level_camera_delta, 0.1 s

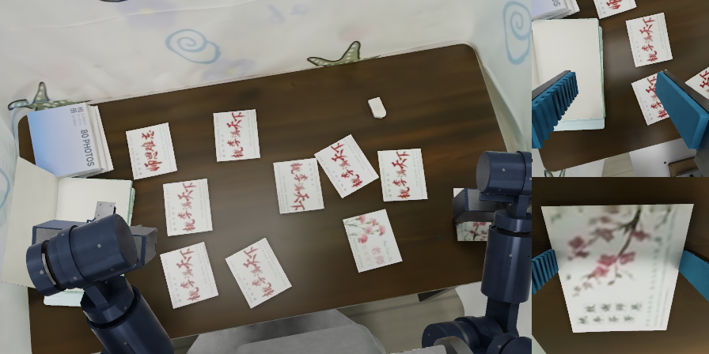R 431 1198 295, 0 100 1, -100 0 4, 90. L -242 988 231, 3 93 37, 100 0 -8, 56. Camera 1211, 0 95 31, 100 0 0

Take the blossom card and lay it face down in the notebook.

R500500500500500500498 L500500500500500500499
